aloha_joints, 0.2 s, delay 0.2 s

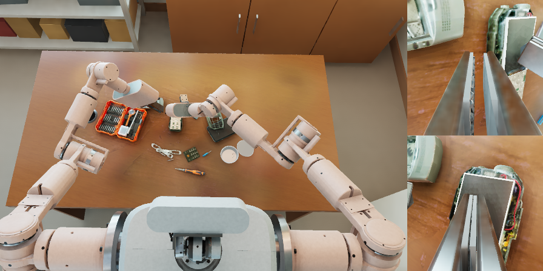R joints -35 108 37 -39 32 55 38, 561 102 38, 40 39 -83, 21 -92 -33, 0. L joints -134 -92 114 -55 -48 85 -19, 564 170 42, -1 -57 -82, -3 -82 57, 5. Camera -28 -7 1246, 37 0 -93, 1 -100 1
[-2.339, -1.602, 1.986, -0.961, -0.842, 1.476, -0.335, 0.06, -0.616, 1.885, 0.652, -0.680, 0.554, 0.956, 0.670, 0.00]

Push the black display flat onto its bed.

[-2.339, -1.602, 1.986, -0.961, -0.842, 1.476, -0.335, 0.05, -0.617, 1.897, 0.649, -0.676, 0.546, 0.961, 0.680, 0.00]
